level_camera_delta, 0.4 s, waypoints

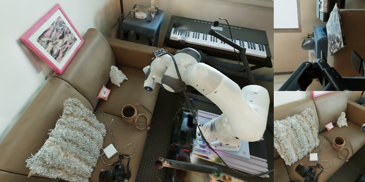R 173 959 903, 26 13 96, -3 99 -12, 50. Camera 1199, 0 85 52, 100 0 0

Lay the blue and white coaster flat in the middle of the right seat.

R522524536518499495499
